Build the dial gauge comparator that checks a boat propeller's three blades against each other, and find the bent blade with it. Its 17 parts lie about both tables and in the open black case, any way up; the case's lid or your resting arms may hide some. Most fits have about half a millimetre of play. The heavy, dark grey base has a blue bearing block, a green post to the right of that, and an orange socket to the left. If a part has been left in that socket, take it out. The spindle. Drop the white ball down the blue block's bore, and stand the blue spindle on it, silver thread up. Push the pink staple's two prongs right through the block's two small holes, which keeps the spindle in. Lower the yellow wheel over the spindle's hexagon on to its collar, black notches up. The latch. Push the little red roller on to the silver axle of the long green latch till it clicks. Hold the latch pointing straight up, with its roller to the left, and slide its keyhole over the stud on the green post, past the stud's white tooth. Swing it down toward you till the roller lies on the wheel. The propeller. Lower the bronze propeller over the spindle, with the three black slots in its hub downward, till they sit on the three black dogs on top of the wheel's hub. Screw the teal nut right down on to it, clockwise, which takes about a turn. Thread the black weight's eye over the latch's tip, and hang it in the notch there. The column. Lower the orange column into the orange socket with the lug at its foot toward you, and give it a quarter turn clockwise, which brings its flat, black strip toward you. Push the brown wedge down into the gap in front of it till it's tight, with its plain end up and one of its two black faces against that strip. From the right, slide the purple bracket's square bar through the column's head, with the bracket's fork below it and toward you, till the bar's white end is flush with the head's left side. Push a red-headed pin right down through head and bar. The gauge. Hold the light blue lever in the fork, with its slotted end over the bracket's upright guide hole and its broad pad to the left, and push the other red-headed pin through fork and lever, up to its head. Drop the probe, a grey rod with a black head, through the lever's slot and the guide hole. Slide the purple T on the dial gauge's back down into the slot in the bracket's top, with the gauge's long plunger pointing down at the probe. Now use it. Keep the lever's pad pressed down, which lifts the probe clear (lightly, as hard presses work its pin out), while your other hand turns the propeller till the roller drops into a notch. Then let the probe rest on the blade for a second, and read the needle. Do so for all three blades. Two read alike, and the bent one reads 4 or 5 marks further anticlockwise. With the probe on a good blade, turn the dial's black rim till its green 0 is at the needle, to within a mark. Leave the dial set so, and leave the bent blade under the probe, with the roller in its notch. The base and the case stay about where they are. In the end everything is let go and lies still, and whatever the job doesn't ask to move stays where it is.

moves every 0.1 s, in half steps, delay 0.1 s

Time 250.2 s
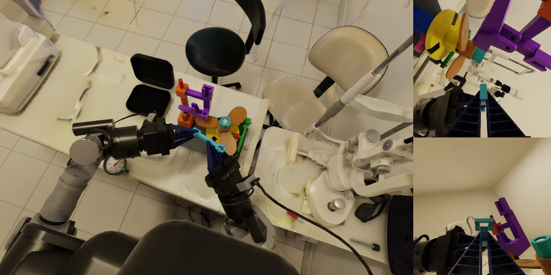C572 R501637294465441573569537563010e562655188 L493643302596515524502413549010e394647231

L501498502500500500491
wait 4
R500500500500500500514
R500500500500500500513
R500500500500500500511
hold
hold
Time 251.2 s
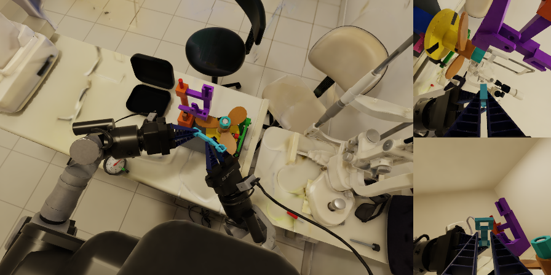C572 R501636294465441572569537563022e562654187 L493643302596515524502413549010e394647231

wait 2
R513522473
R527542449
R539566449492500488500 L483486528516488504491
R547566461489498476500 L466472556531476508491
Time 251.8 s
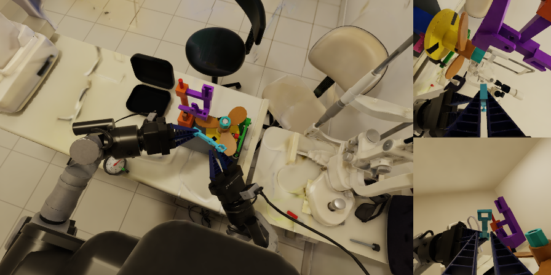C572 R504642288464441572569536563022e565653184 L493643303595515526501412547010e394647231

R560570470484498467540 L458464564536472508491
R567574472482498459540 L460464562535470506491
R571576471481498458540 L460464562537470506491
R571574471481498458540 L460464562535472506491
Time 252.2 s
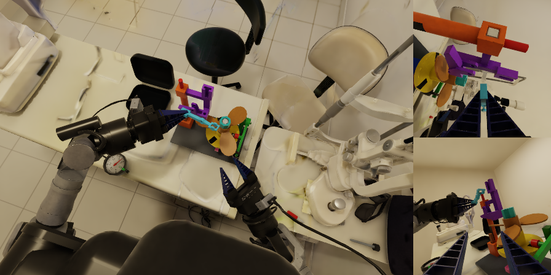C572 R516656281450460577576524561061e578644177 L484636316587511548500403523010e394647228

R569576472481498458537 L464470554531476506491
R569576474481498458521 L471476544526478505491
R564566475483498463507 L483492528518486503491
R556556477487498468500 L492504515509494502491
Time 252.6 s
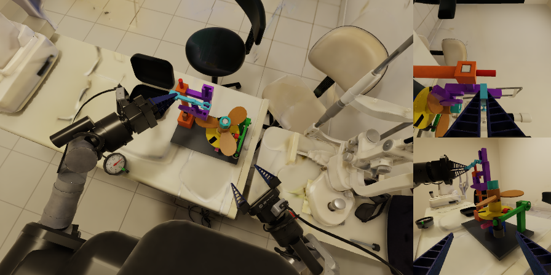C572 R530672276441487580579509560102e590632173 L477631327577503564502400503010e397649226

R541544484491498476500 L496522507
R534536488492500479500 L499530502
R526526490494500485500 L500532500
R520522490495500489500 L499530498
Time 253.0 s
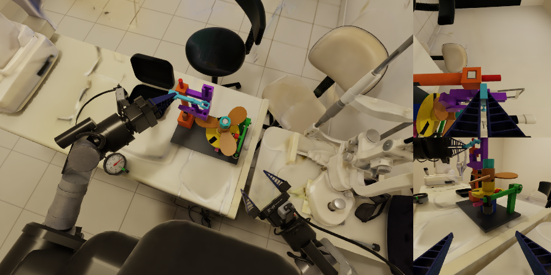C572 R538680272439503580580500561103e594626172 L476635329576502565503400500010e399650225

R511514495496500493500 L501518498
R505506496 L502508499
hold
hold
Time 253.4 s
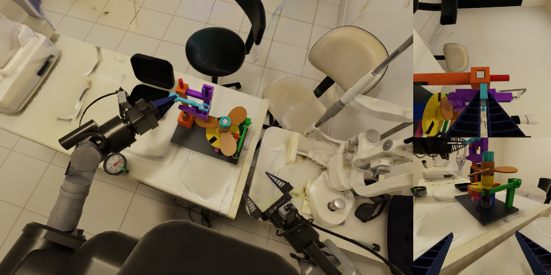C572 R540682272440507579579498561103e595625171 L476638329576502565503400500010e400651224

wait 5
L500500500502498499491
hold
L499508498
L499514498
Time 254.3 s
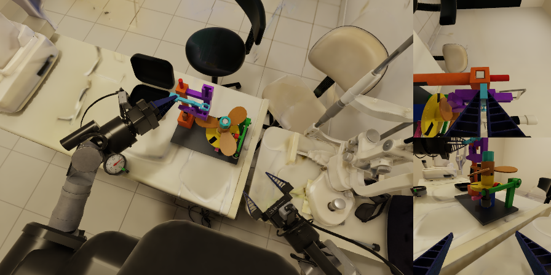C572 R540683271440507579579498561103e595624171 L477638329575501566502400499010e401651223

L500518500
L500518500
L498518501
L498518499
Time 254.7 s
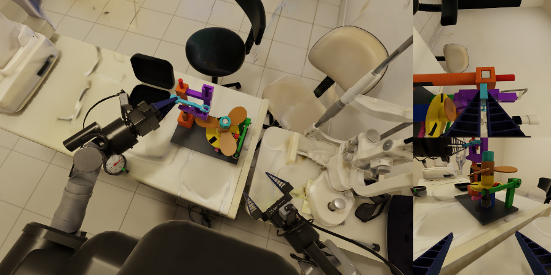C572 R540683271440507579579498561103e595624171 L477641329575501566502400499010e402652222

L499518498
L499518498
L500512500
L500506500
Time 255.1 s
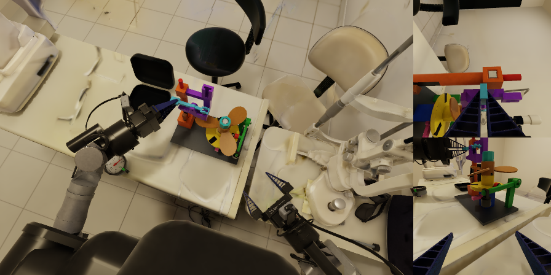C572 R540683271440507579579498561103e595624171 L476644329575501566502400499010e403652222

hold
hold
hold
R495474462500500500460
R488450424500500500460
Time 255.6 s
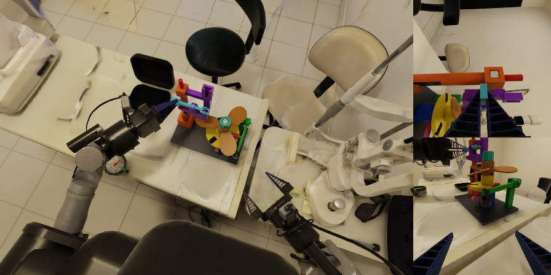C572 R540682270440507579580497561096e595623170 L477644329575501566502400500010e403652222

R480440404499500502460
R479436406501500502465
R476434409498500501478
R472434410498502499491
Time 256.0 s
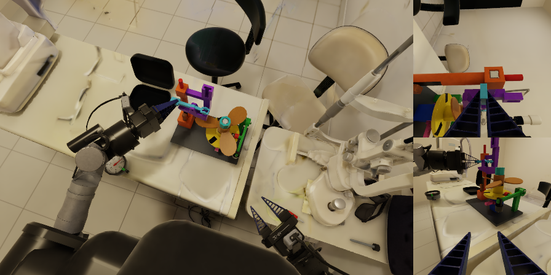C572 R537670252440508580580497560042e596609158 L477644329575501566502400500010e403652221

R470450440498502499500
R473468470495504497500
R475482499494504495500
R474490510494504495500
